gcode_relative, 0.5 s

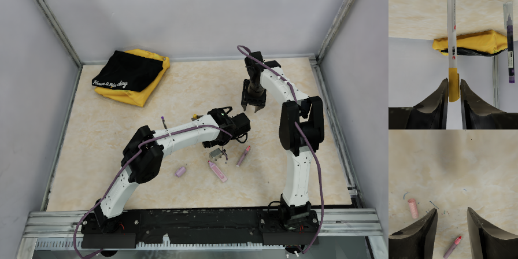R 425 -215 75, 24 -1 -97, -18 -98 -3, 36. L 337 -1 129, 57 36 -74, -52 85 1, 12. Camera -162 -26 962, 49 4 -87, 0 -100 -4

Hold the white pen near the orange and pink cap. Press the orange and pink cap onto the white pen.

T1 G91 G1 X-0.3 Y-0.2 Z-0.3 A-0.2 B0.0 C0.1 S36.7
T2 G91 G1 X0.7 Y0.2 Z-0.6 A0.0 B0.0 C0.0 S0.0
